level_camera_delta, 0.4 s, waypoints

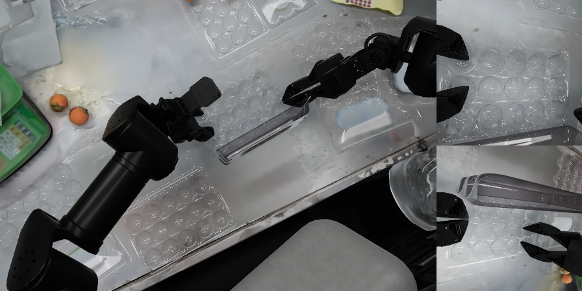R 163 955 308, -64 76 -14, -50 -27 82, 0. L -32 1012 269, 39 89 24, 52 0 -85, 40. Camera 1025, 0 98 20, 100 0 0

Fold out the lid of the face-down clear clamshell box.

R513502477499500499500 L498506496499499501501
